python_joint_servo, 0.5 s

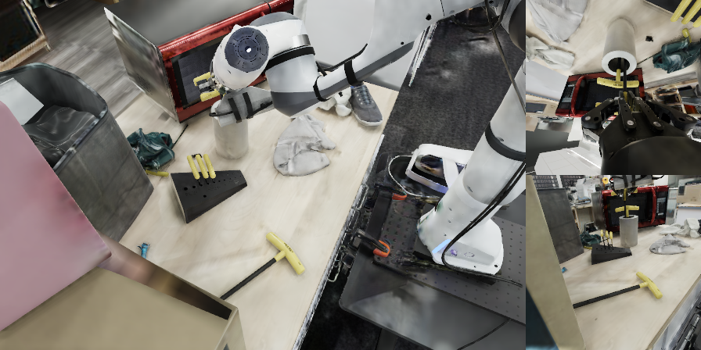R joints -17 6 30 -117 -59 131 89, 658 36 252, 49 -50 -71, 66 75 -7, 12. Camera 246 659 824, 26 -56 -79, -90 -43 0
arm.servo_j([-0.289, 0.103, 0.530, -2.036, -1.022, 2.293, 1.548])
arm.gripper.move(0.012)

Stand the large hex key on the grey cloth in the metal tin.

arm.servo_j([-0.289, 0.202, 0.512, -2.033, -1.054, 2.325, 1.578])
arm.gripper.move(0.000)
